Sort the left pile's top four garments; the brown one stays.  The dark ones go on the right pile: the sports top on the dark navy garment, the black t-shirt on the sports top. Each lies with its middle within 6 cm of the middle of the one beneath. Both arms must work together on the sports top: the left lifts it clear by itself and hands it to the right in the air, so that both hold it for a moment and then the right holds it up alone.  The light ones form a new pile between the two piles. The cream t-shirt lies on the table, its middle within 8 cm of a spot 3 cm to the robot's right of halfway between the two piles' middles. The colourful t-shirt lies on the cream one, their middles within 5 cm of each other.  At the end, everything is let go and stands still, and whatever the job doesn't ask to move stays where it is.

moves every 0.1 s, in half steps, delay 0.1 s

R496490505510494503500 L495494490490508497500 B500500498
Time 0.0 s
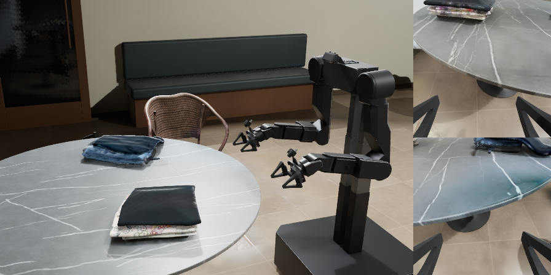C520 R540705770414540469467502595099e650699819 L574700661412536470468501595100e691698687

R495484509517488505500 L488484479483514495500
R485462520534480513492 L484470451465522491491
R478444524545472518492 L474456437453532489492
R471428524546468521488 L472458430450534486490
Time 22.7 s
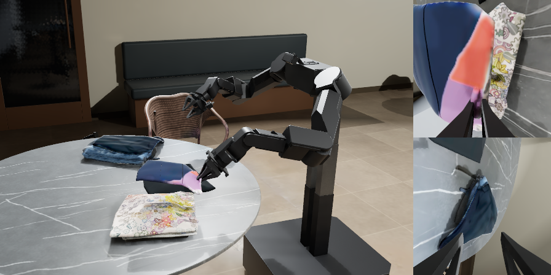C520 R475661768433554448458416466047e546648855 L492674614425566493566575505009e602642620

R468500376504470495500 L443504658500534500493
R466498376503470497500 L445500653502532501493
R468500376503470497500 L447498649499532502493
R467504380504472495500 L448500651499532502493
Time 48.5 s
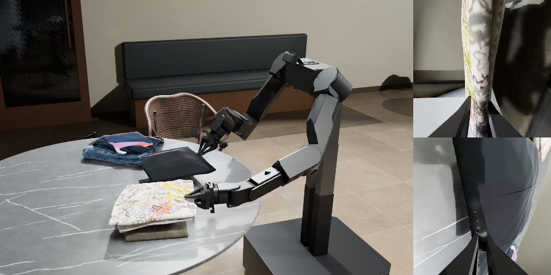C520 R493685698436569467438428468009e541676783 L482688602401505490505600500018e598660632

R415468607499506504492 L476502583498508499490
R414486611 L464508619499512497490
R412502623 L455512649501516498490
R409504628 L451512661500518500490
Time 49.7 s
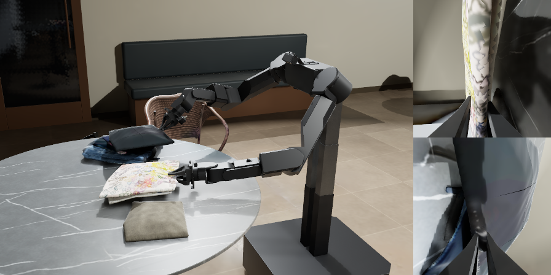C520 R447678758435567464440426470009e529649830 L463690655400508499508600500018e586669649

R447530586505506491492 L469514605498510487490
R465544564508508488492 L478540575498508472490
R484556537509506486492 L494558538497504463490
R493556523507506485492 L498564518497502457490
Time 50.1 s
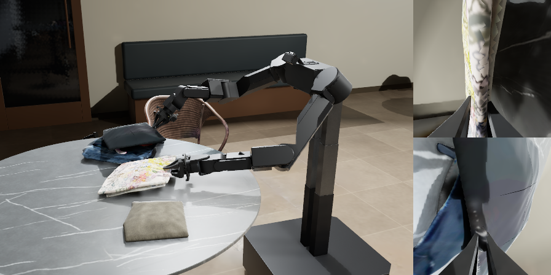C520 R436682775437571469436430468009e526641833 L457694674402520504520598499018e578668657

R498534508503502490492 L500558515496502465490
R499516497 L502558520498502474490
R499510502501502498514 L512566521498502479537
R499512504501502498512 L517560518498502485537
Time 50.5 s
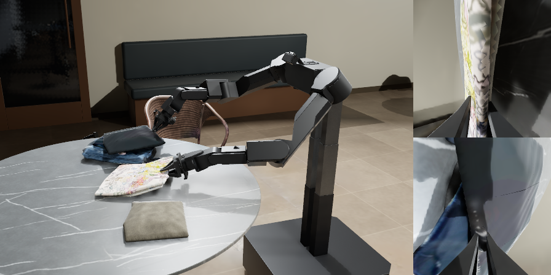C520 R435686777440574470433433468009e525640832 L454696674407536503535593498021e573664657

R501512503501502496510 L516546516499502489530
R501512503 L514536517500502492509
R500508500 L514536517500502494500
R499504502 L514536517500504494500
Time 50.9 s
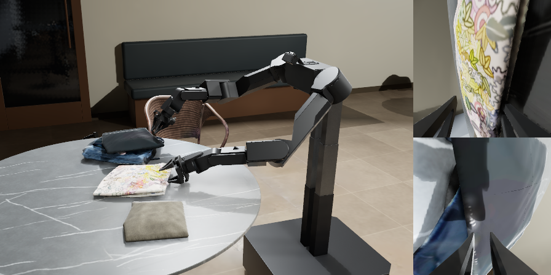C520 R435687777440574471433433468019e525640831 L455699674408539503539592498054e573664657

R501504503 L512530516500502494500
L507520511
L502506507
L501504503
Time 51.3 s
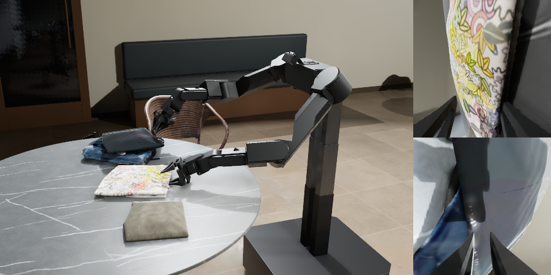C520 R435687777440575471432433468019e525640831 L456703676409541504541591498054e573665658

hold
hold
hold
hold
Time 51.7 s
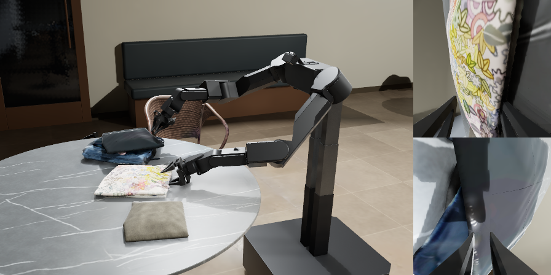C520 R435687777440575471432434468019e525640831 L456703676409541504541591498054e573665658

hold
hold
hold
hold
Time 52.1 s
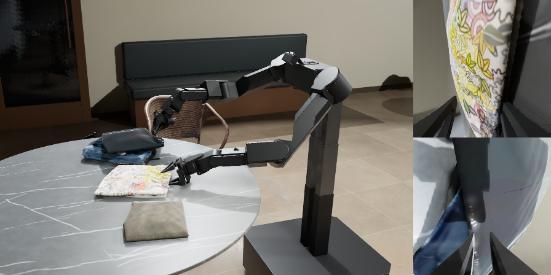C520 R435687777440575471432434468019e525640831 L456703676409541504541591498054e573665658

hold
hold
hold
hold
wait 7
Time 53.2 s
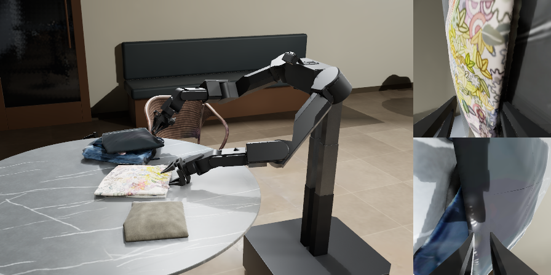C520 R435687777440575471432434468019e525640831 L456703676409541504541591498054e574665658

hold
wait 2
R509490505500500500505 L519498500
R516478509500500500505 L536498499
R524458512497498503508 L559492498
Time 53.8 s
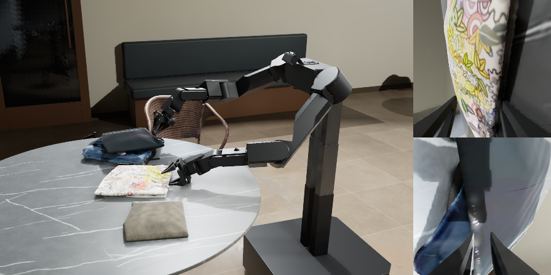C520 R436687777441576472432434467022e525640832 L458704678409542503541591498054e575666658

R529452528499500504506 L570490478
R537450537501502503507 L574472471
R539446529499500502505 L569454475
R532448518499498504506 L555442480
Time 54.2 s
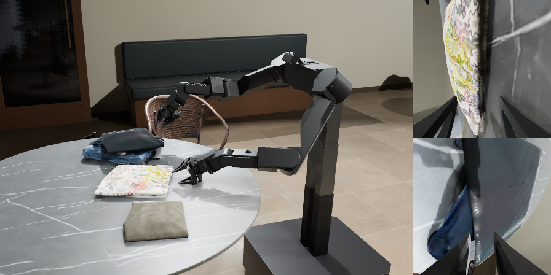C520 R442679779441576472431435468029e528640838 L471703679410544504544590498054e585671652

R524456522 L539434483500502508500
R515476517 L519448487499502508500
R506490514 L509472484
R503500511 L506488481
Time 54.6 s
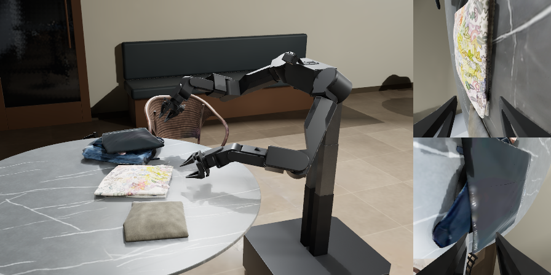C520 R446672781440575471433433467033e531640842 L477696679409542506541591497054e592672648

R503502511 L504490480
R503500511 L504488480
R501498511 L502486480
R499498508 L502490482
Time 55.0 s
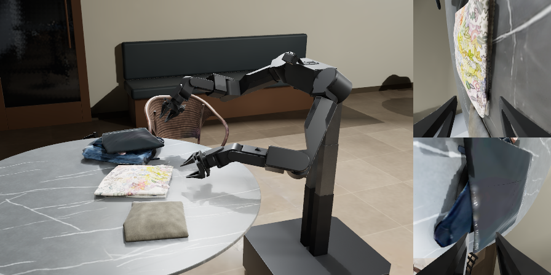C520 R446672782440575471433434467033e531640842 L477696678409541506541591497054e592672647

L501494490
L501494498
L500496500
hold
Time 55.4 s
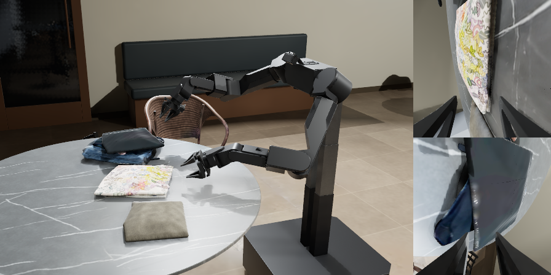C520 R446672782440575471433434467033e531640843 L478695677409541505541591497054e593672646

hold
hold
hold
hold
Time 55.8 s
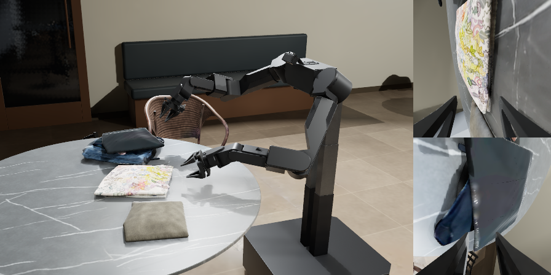C520 R447672782440575471433434467033e531640843 L478695677409541505541591497054e593672646

hold
hold
hold
hold
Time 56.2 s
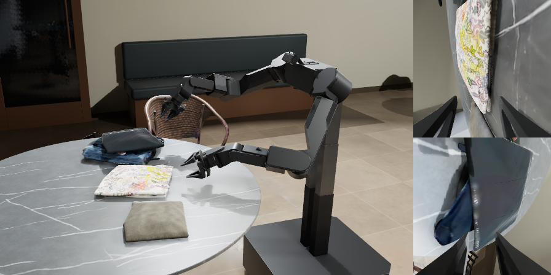C520 R447672783440575472433434467033e531640843 L478695677409541505541591497054e593672646

hold
hold
hold
hold
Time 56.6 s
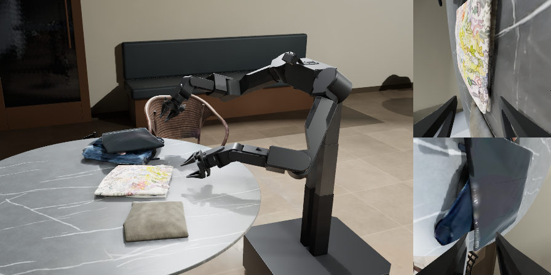C520 R447672783440575472433434467033e531640843 L478695677409541505541591497054e593672646

done
